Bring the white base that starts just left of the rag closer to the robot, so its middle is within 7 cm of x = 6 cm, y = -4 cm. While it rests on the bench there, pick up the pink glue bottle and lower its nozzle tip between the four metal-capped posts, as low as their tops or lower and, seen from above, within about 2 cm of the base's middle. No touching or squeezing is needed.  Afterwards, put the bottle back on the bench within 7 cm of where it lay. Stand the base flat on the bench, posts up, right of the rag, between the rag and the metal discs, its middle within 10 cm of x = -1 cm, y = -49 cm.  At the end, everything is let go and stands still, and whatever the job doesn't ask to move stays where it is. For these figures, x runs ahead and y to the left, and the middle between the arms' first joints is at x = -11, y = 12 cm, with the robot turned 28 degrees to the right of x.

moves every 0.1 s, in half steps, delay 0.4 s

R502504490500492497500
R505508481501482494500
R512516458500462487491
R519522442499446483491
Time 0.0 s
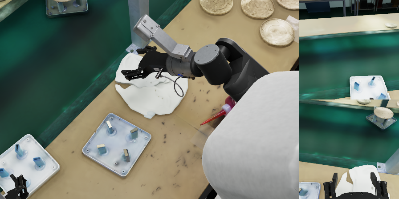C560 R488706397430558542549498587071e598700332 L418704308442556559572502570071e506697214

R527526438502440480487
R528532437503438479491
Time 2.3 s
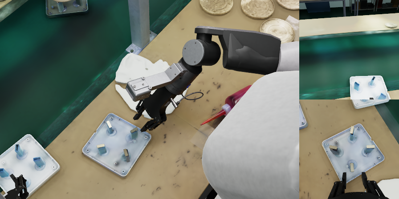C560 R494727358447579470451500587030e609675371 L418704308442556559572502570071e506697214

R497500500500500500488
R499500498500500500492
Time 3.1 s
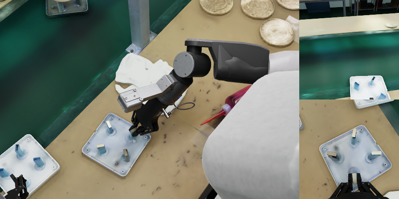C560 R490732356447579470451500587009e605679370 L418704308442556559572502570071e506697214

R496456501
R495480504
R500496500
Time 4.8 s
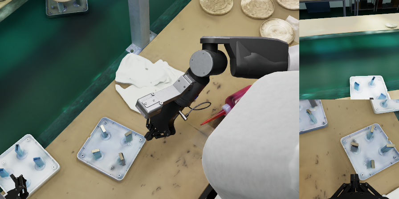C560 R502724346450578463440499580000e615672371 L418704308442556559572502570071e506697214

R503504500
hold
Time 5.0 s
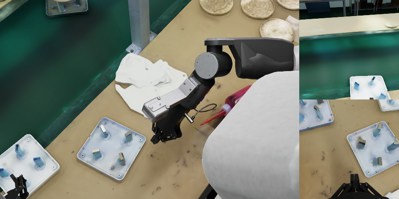C560 R503725346450578463439499579000e617670371 L418704308442556559572502570071e506697214

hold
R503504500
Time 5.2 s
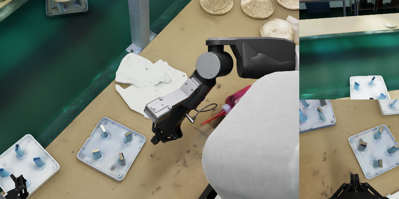C560 R504724345450578462437498578000e618669371 L418704308442556559572502570071e506697214

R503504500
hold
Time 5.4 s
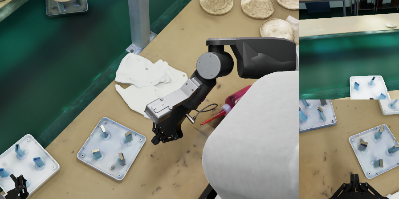C560 R505724345450578462437498578000e618669371 L418704308442556559572502570071e506697214

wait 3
R493494514499504498514
R485488528499508498510
R467474554499512498529
R455466571500516497522
R459468563502514499523
R472476539501508502511
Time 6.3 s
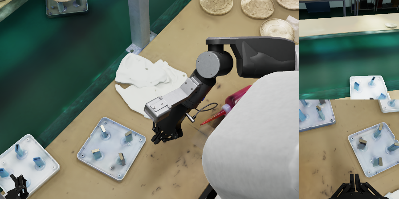C560 R504724346451579463439499579006e617670372 L418704308442556559572502570071e506697214

R486488517498504501506
R493494504
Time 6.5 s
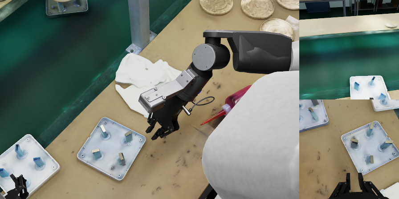C560 R501722352451579465443501582022e614670373 L418704308442556559572502570071e506697214

R497496500
hold
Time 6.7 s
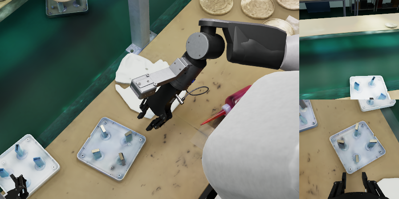C560 R498719358449580467446500584036e611671374 L418704308442556559572502570071e506697214

hold
R491512492
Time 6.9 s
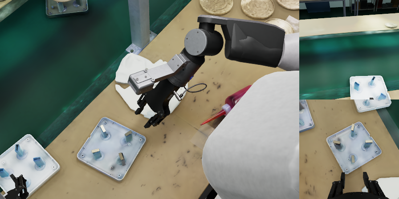C560 R497719359449580468447500585039e610671375 L418704308442556559572502570071e506697214

R481526487
R472544479500498500491
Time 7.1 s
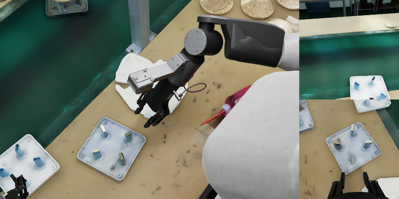C560 R497718359449580468447501585039e610671375 L418704308442556559572502570071e506697214

R464552475501498502491
R465548477500500500488
R469540479498500501492
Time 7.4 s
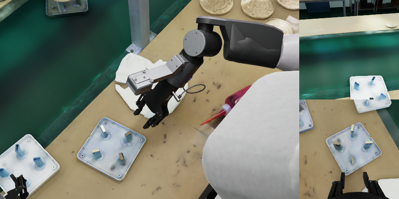C560 R496720359449579467447501585039e609672374 L418704308442556559572502570071e506697214

R478528487498500501493
R487518490
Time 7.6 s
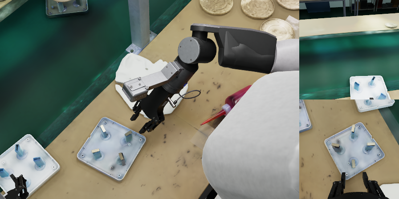C560 R493725357449580468447500585034e607675373 L418704308442556559572502570071e506697214

R492508496501500502476
R496504498501500502477
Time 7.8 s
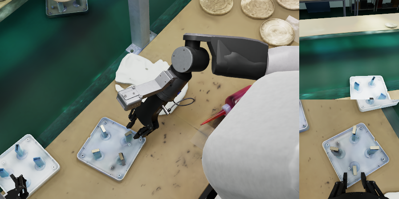C560 R489730355449580467447500585027e604678372 L418704308442556559572502570071e506697214

R500502500502500499489
R500502500502500499492
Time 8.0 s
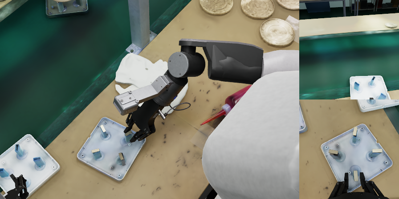C560 R488732353449579467447501585023e602680371 L418704308442556559572502570071e506697214

R500502500500500500492
R502502499500500500492
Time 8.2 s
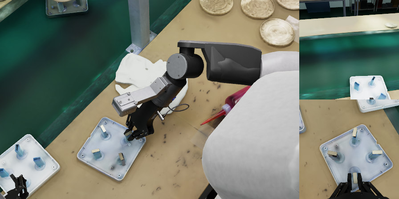C560 R487733353448579467447500585010e601680370 L418704308442556559572502570071e506697214

hold
hold
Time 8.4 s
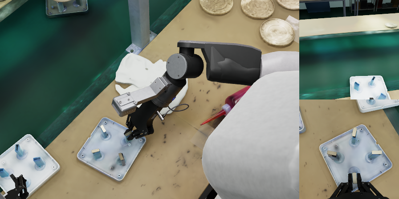C560 R487733353448579467447500585009e601680371 L418704308442556559572502570071e506697214

hold
R500476500
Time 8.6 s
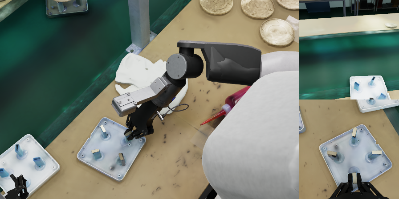C560 R487733353448579467447500585009e601680371 L418704308442556559572502570071e506697214

R500452500
R496456501
R493476504
R497492503
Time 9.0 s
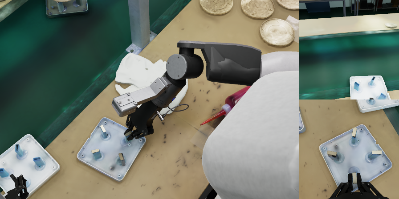C560 R487733353449580467447501585009e601680371 L418704308442556559572502570071e506697214

R497492503
R496492501
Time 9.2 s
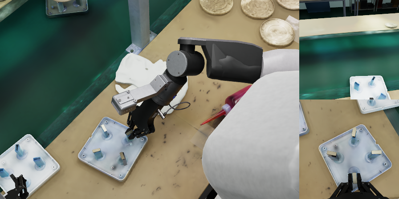C560 R488729352450580467447501585009e601679371 L418704308442556559572502570071e506697214

R496492501
R496494501
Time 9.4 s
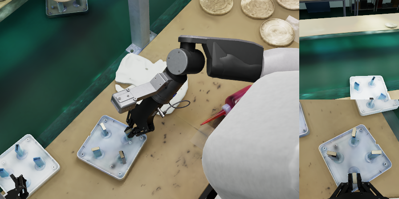C560 R487728353449580467447501585009e601679372 L418704308442556559572502570071e506697214

R498496501
hold
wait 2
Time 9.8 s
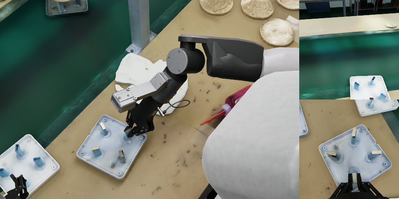C560 R487727353449580467447501585009e601679372 L418704308442556559572502570071e506697214

hold
R516500492500496500492
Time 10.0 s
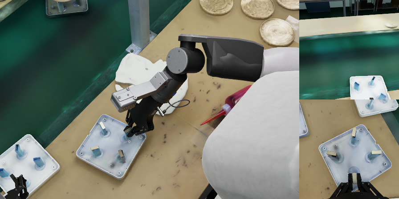C560 R487727353449579467447500585009e601679372 L418704308442556559572502570071e506697214

R534498482500494500492
R570500465499488498492
R595500452499482498492
R610502447500478497492
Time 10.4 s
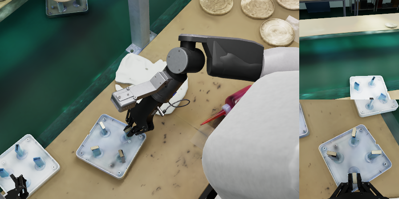C560 R487727353449579467446500584009e602679372 L418704308442556559572502570071e506697214

R611504446500478497492
R595528454500484497492
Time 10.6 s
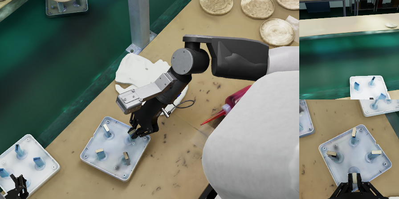C560 R492726350449579465444500583009e606677372 L418704308442556559572502570071e506697214

R579552463502488496492
R546546480502494496492
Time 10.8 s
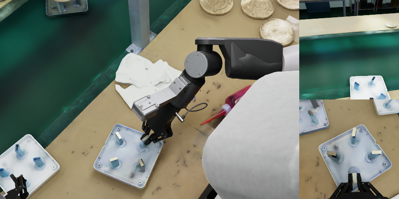C560 R501725345452579461438500578009e613672372 L418704308442556559572502570071e506697214

R520530493
R506516501499500498526
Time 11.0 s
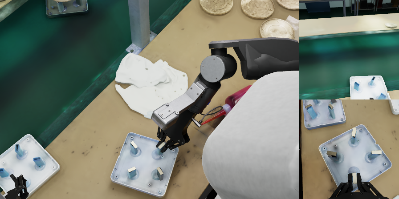C560 R511725340454578458432500574009e621666372 L418704308442556559572502570071e506697214

R503508500499500498526
R502504499500500500520
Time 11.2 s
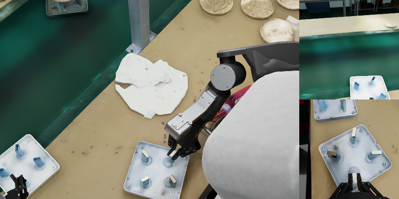C560 R517730337456579457430500571009e625662371 L418704308442556559572502570071e506697214

R500504500500500500505
R503504500
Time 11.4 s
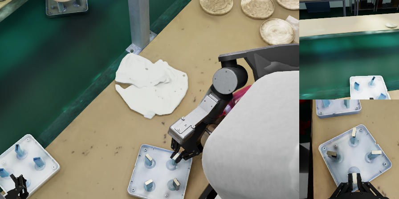C560 R518732337457579457429500571011e625662371 L418704308442556559572502570071e506697214

R503504500
R501504502
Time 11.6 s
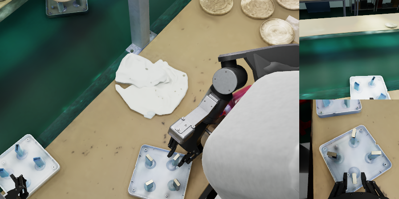C560 R518732337457579457429500571031e625662371 L418704308442556559572502570071e506697214

hold
hold
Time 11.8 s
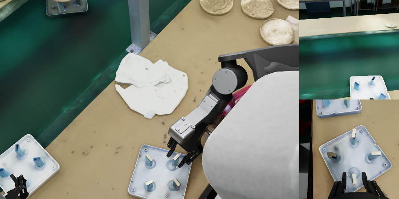C560 R518732336457579456429500571033e625662371 L418704308442556559572502570071e506697214

hold
hold
R506484508
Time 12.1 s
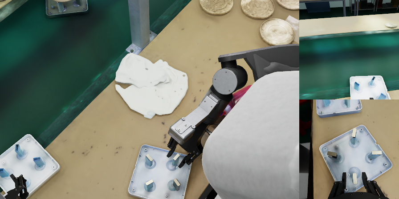C560 R519733337457579456429500571033e625662371 L418704308442556559572502570071e506697214

R516470516
R543448542503502497511
R568434563505504493511
R600458578511506485513
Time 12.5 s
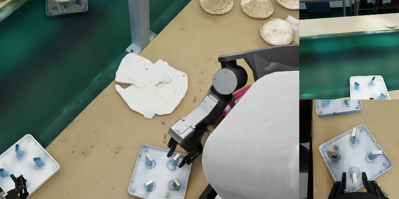C560 R519732337457579456429501571033e625661371 L418704308442556559572502570071e506697214

R622474583509512482508e592506386
R637480604513520481511e592510370
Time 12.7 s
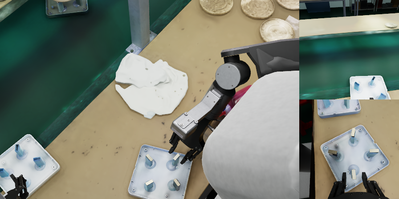C560 R521728339456579456430501571035e627655373 L418704308442556559572502570071e506697214

R636484610515522480508e572490387
R621484597511520483511
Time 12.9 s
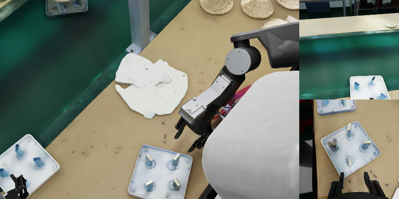C560 R526722346457580459430499572044e632646372 L418704308442556559572502570071e506697214

R611484592513518484508
R603486589511518485510
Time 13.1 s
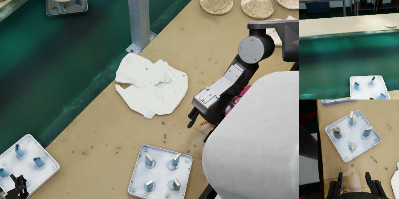C560 R537720354460584463432500574050e639647363 L418704308442556559572502570071e506697214

R595486582510516487507e517470467
R567490558508510491506e511468483
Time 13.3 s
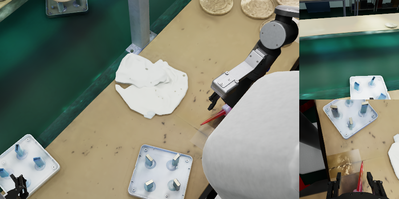C560 R550718364464588470437501578057e646646352 L418704308442556559572502570071e506697214

R547494534505506493500
R522496513
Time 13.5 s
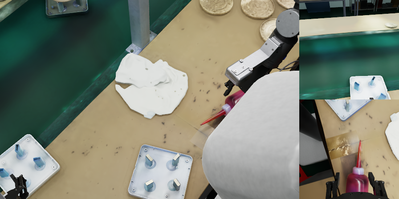C560 R561717373467591475442501581063e649645346 L418704308442556559572502570071e506697214

R508498506
hold
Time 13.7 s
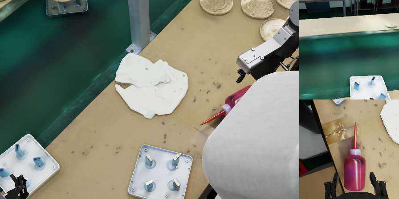C560 R569715381470593480446500584068e650643344 L418704308442556559572502570071e506697214

hold
R497520500
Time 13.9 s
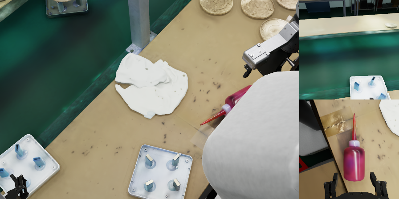C560 R573715384471594482447500585069e651641343 L418704308442556559572502570071e506697214

R494540502
R488558495
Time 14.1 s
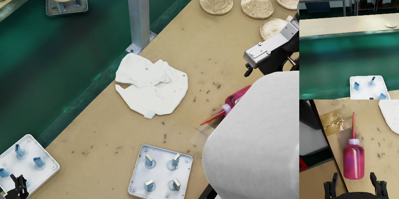C560 R573715384471594482448500585069e651641343 L418704308442556559572502570071e506697214

R484566493
R483564486
R483558486
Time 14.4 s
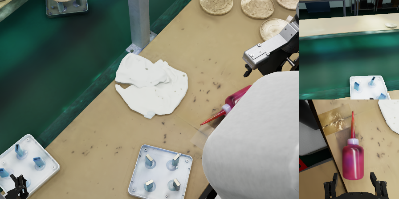C560 R573717384471594483448500585069e650641343 L418704308442556559572502570071e506697214

R488542489
R492528494e494516505
